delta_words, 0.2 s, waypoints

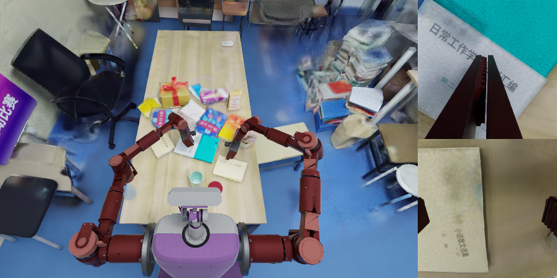R 153 1248 702, -16 98 7, 34 -1 94, 92. L -89 1247 782, 30 95 9, 29 0 -96, 0. Camera 1334, 1 84 54, 100 -2 0

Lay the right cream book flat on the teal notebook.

R right 5 down 1 near 7 tipaway 0 L right 5 down 1 near 7 ccw 1
